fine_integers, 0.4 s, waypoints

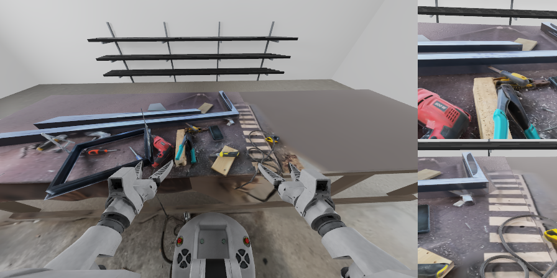R 344 -255 215, 92 1 -39, 1 -100 1, 118. L 348 253 227, 93 -1 -36, 0 -100 4, 119. Base. Camera 64 27 652, 71 0 -70, 0 -100 0
34391,-25532,21536,-26139,-193,-17415,11848,34754,25282,22673,25687,364,17558,11887,0,0,0

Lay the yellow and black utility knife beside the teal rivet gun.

34393,-25533,21540,-26144,-191,-17406,11848,34782,25276,22659,25688,365,17553,11880,740,1631,0
